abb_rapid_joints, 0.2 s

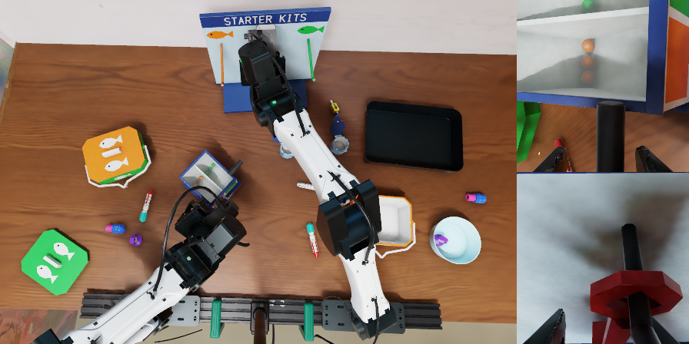R joints 30 138 123 -16 22 12, 615 16 196, 87 7 -49, 7 -100 0, 35. L joints -46 71 29 -26 -41 9, 244 164 87, 67 27 -70, -47 -58 -67, 36. Camera 145 6 874, 25 1 -97, 3 -100 0
T_ROB_R: MoveAbsJ [30.2,138.4,123.3,-16.2,21.5,11.8], vmax, fine, tool0;
T_ROB_R: g_MoveTo 35.1;
T_ROB_L: MoveAbsJ [-45.6,70.9,28.7,-26.5,-40.6,8.7], vmax, fine, tool0;
T_ROB_L: g_MoveTo 35.9;

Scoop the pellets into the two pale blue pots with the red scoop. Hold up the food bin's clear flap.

T_ROB_R: MoveAbsJ [29.4,138.4,123.1,-16.8,20.5,11.5], vmax, fine, tool0;
T_ROB_R: g_MoveTo 33.9;
T_ROB_L: MoveAbsJ [-45.1,71.9,28.7,-25.7,-39.4,9.4], vmax, fine, tool0;
T_ROB_L: g_MoveTo 35.6;
